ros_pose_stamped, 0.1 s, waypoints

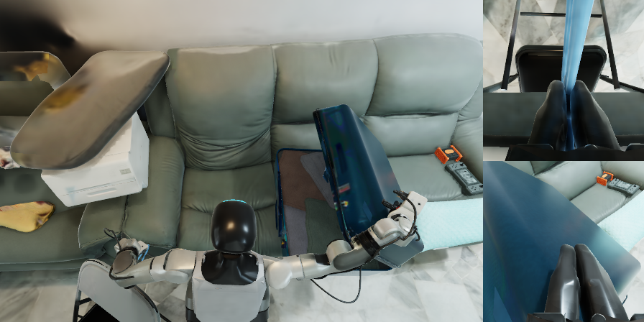R 204 -534 1022, 74 -42 -53, -54 -84 -8, 0. L 47 416 684, -26 14 -96, -49 -87 0, 6. Camera -173 -50 1846, 54 3 -84, 3 -100 -1
right_pose: {position: {x: 0.2043, y: -0.5340, z: 1.0218}, orientation: {x: 0.833, y: -0.263, z: 0.475, w: 0.102}}
right_gripper: {position: 0.0000}
left_pose: {position: {x: 0.0467, y: 0.4163, z: 0.6837}, orientation: {x: -0.956, y: 0.251, z: 0.145, w: 0.036}}
left_gripper: {position: 0.0064}

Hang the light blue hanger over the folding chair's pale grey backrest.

right_pose: {position: {x: 0.2043, y: -0.5345, z: 1.0218}, orientation: {x: 0.833, y: -0.265, z: 0.475, w: 0.102}}
left_pose: {position: {x: 0.0391, y: 0.4181, z: 0.6750}, orientation: {x: -0.956, y: 0.252, z: 0.147, w: 0.034}}
left_gripper: {position: 0.0000}
